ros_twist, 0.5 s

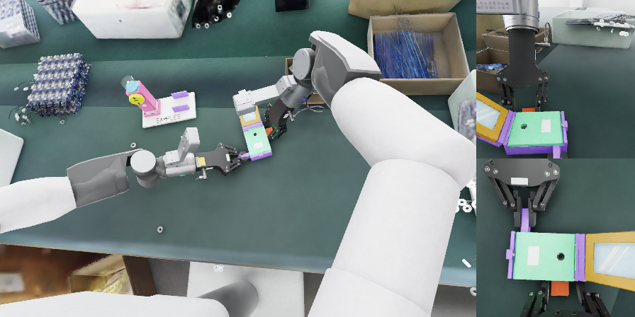R 493 -138 22, -13 42 -90, 96 30 0, 36. L 413 -66 15, 27 -87 -41, -96 -29 1, 10. Camera 152 -204 737, 33 19 -92, 6 -98 -18

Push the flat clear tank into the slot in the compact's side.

right_twist: {linear: {x: 0.011, y: -0.031, z: 0.031}, angular: {x: -0.02, y: 0.00, z: -0.01}}
right_gripper: {position: 0.038}
left_twist: {linear: {x: -0.001, y: 0.001, z: -0.002}, angular: {x: 0.00, y: 0.00, z: 0.00}}
left_gripper: {position: 0.000}
